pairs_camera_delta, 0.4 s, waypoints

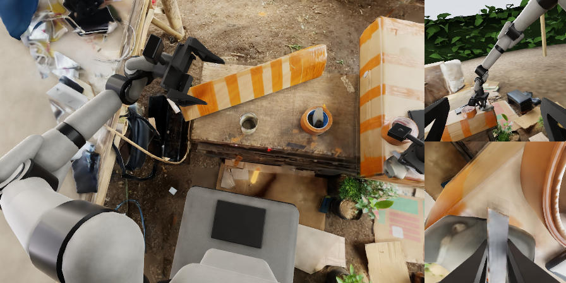R 606 57 733, 10 26 96, 74 -66 10, 17. L -3 -125 483, 84 37 -39, -40 92 0, 89. Camera 919, -10 -25 -96

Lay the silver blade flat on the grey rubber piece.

R: position x=+1 y=-2 z=+0 rotation rx=+0.5 ry=+0.2 rz=-0.4 grip=+19 | L: position x=+0 y=+0 z=+0 grip=+1
